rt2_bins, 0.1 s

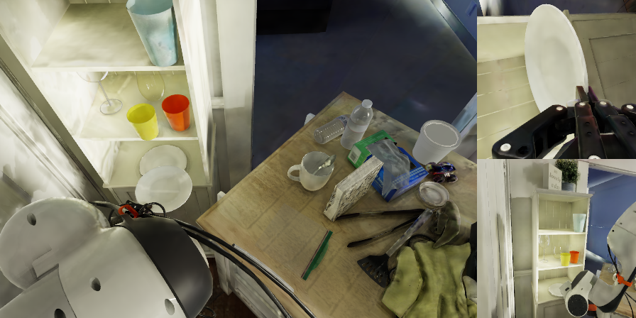R 581 178 123, 71 -49 -50, -41 30 -86, 5. Camera 135 -20 922, 58 -9 -81, -16 -99 0

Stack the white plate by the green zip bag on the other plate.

0 133 129 125 128 129 131 254
